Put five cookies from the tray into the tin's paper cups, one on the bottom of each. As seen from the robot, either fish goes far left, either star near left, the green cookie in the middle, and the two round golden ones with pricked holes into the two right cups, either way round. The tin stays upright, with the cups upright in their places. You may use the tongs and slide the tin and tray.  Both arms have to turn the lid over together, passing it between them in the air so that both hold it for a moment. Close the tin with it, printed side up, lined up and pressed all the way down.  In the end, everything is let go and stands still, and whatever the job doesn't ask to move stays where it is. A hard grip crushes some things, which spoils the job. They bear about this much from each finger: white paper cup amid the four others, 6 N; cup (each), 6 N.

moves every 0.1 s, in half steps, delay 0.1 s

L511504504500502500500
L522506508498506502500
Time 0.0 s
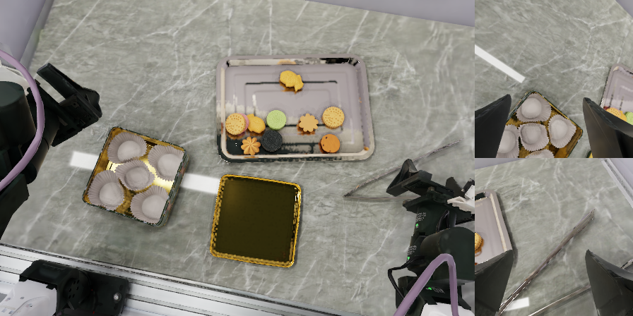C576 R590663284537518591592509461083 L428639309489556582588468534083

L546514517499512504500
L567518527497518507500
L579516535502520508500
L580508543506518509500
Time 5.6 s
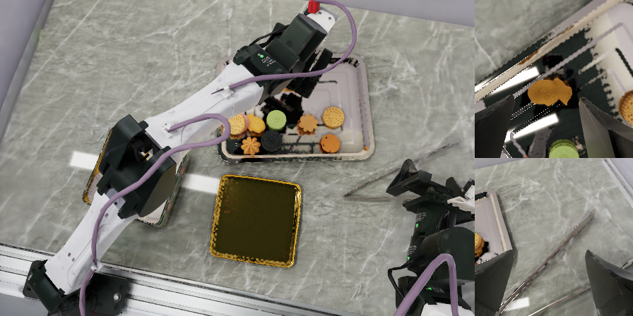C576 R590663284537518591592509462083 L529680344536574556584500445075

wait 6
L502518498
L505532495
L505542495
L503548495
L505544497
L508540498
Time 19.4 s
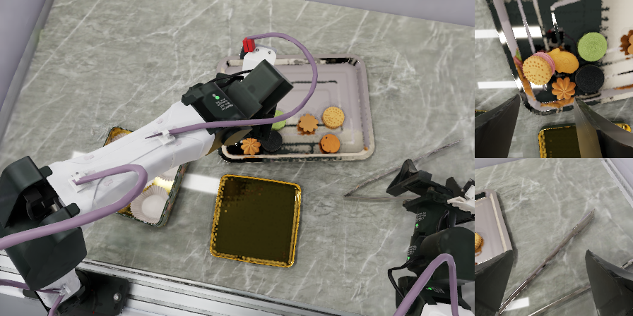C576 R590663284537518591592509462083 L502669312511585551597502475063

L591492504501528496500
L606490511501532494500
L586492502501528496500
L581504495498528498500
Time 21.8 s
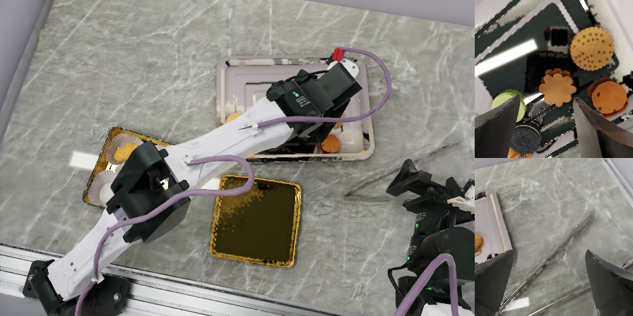C576 R590663284537518591592509462083 L536683318528585544582503443063

L517486494501502494500
L512488500
L507488503
L501492504
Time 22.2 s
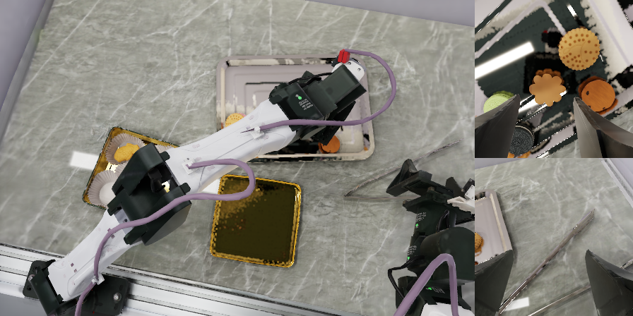C576 R590663284537518591592509462083 L538682317532584544581501441063

hold
L496502501
L496502501
L496502501
L496502501
L496502501
L496502501
L496502501
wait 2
L498514498
L500528498
L498538500
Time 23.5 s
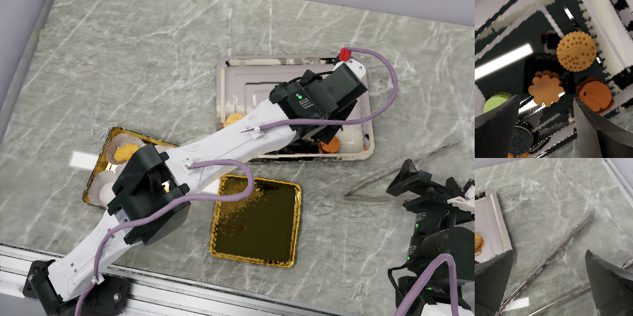C576 R590663284537518591592509462083 L539681317532584544581500441063

L498544500
L498542500
L500540500
L498538500
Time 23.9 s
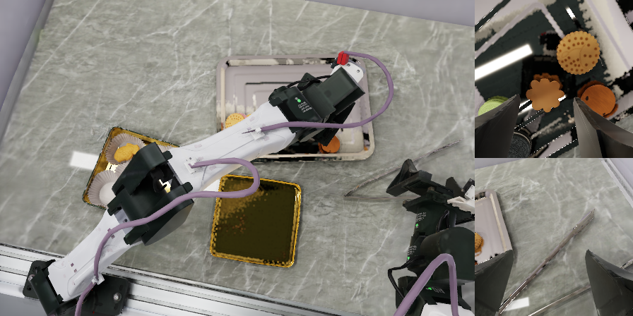C576 R590663284537518591592509462083 L539685317533583545581500441063

L498534498
L496530499
L493532497
L493530497
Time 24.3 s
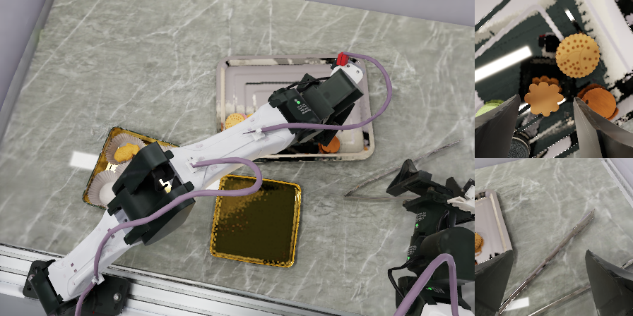C576 R590663284537518591592509462083 L539686317534583545581499441063

L493530497
L493528497497500505467
L493526497497500505467
L493520497499500504476
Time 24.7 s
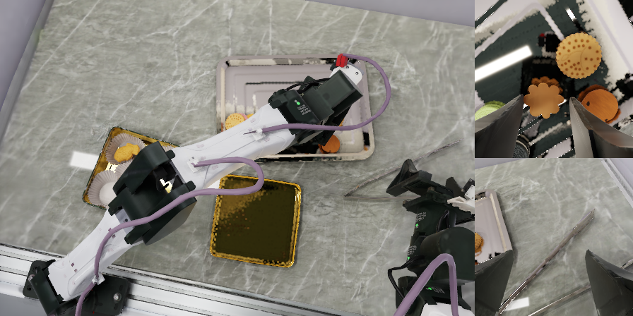C576 R590663284537518591592509462083 L539687317533583545581499441049

L495514497499502504486
L495514497499500504486
L495514497499500504486
L495514497
L494514499
L491490498
L489466496497502505490
L480424492495504507490
L469382486493504508490
L442358475493508508490
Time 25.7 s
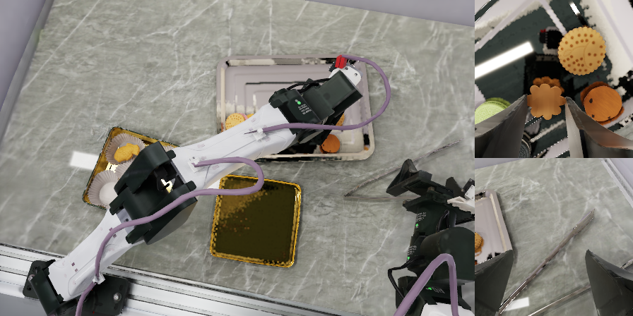C576 R590663284537518591592509462083 L538687316530585543581501441044

L417348466493512506490
L426368470495512503490
L423380475498512498490
L430402478499512496490
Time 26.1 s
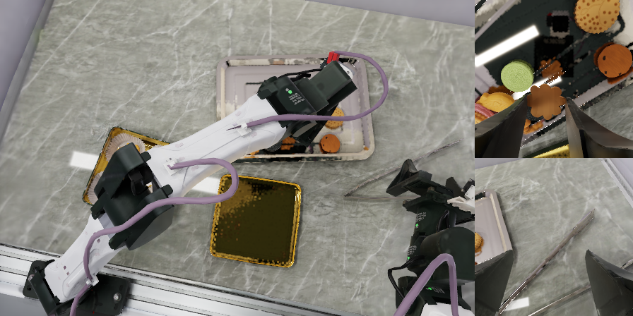C576 R590663284537518591592509462083 L528676312525589538579504439044

L415430463494514501490
L442432475497512496490
L445426481500512492490
L443426481502512491490
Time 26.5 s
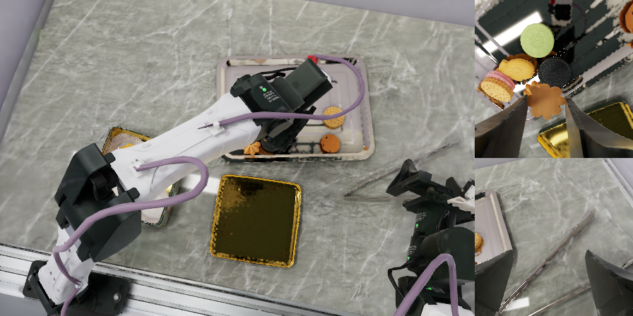C576 R590663284537518591592509462083 L516674308521593532577505436044

L424432471499514494490
L447428482502512491490
L450428486504512489490
L445434483502514491490
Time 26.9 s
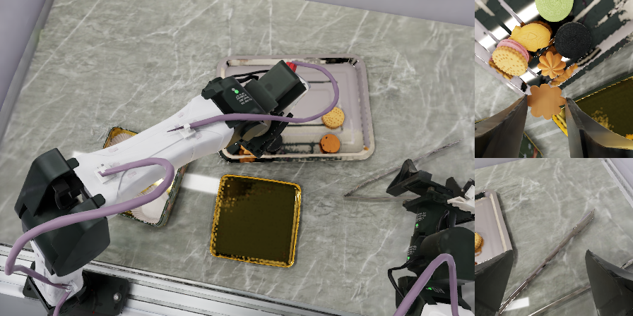C576 R590663284537518591592509462083 L505673303518595527575505434044

L427444472499514496490
L445442481501512494490
L443442479501512494490
L437446474499514494490
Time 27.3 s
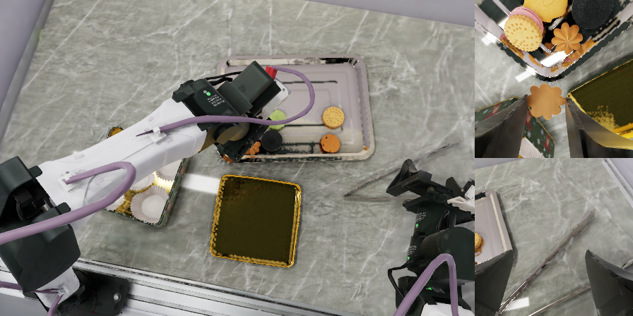C576 R590663284537518591592509462083 L494671301517595525572505431044

L421452465496514499490
L437450474497512496490
L437448474497512496490
L432454469498514498490
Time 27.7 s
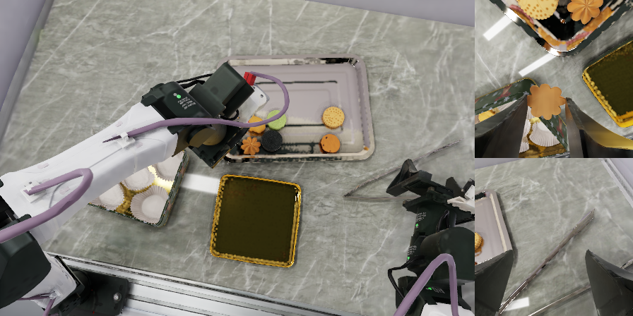C576 R590663284537518591592509462083 L483670297515596522570505428044

L416460458494516501490
L434458467496512499490
L434458467496514499490
L431460465496514499490
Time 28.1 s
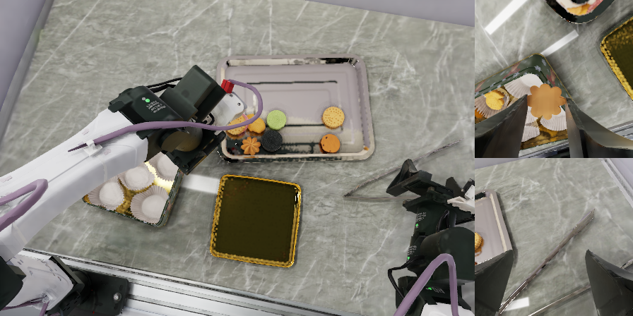C576 R590663284537518591592509462083 L472669294513598518567505426044

L415466456492516502490
L431464463494512501490
L433464465494514501490
L431468463494514501490
